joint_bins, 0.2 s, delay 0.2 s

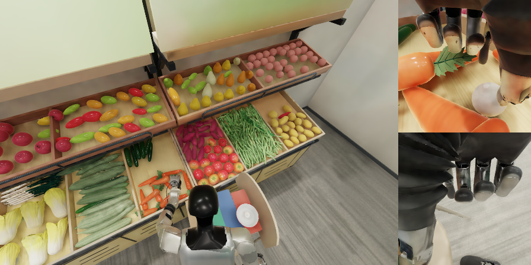R joints 0 -12 -14 47 -4 -1 -5, -48 -278 147, 27 54 -80, -2 83 56, 72, tips -17 -65 142, -16 -158 135, 5 -90 99, 16 -92 90, 31 -99 81. L joints -58 33 -29 37 54 19 3, 380 181 283, 17 1 -98, 98 10 17, 50, tips -20 75 139, -19 140 134, -3 95 93, 11 100 86, 25 101 78. Camera -73 7 1411, 63 1 -78, -3 -100 -3

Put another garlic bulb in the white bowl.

128 128 128 128 128 128 128 255 128 128 128 128 128 128 128 128 128 128 128 128 128 128 128 127 127 128 130 129 128 129 177 128 128 128 128 128 128 128 128 128 128 128 128 128 128 128
